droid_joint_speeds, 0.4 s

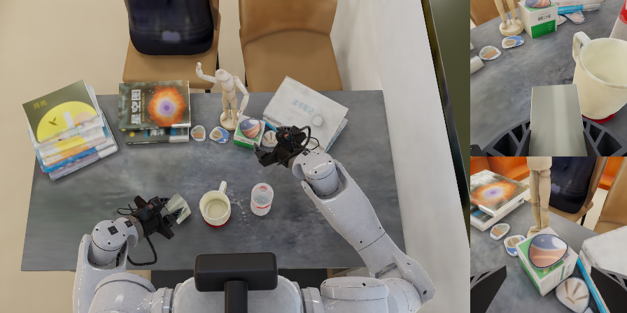R joints 98 51 -118 -108 35 40 3, 482 -93 146, 66 48 -58, 59 -81 0, 80. L joints 130 -66 -105 -128 3 29 -51, 292 180 116, 52 -54 -66, -72 -69 0, 35. Camera 13 -9 1305, 34 1 -94, -1 -100 -2

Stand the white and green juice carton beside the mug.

[0.00, 0.00, 0.00, 0.00, 0.00, 0.00, 0.00, 0.10, 0.00, -0.01, 0.02, 0.04, 0.01, -0.05, 0.01, 1.00]
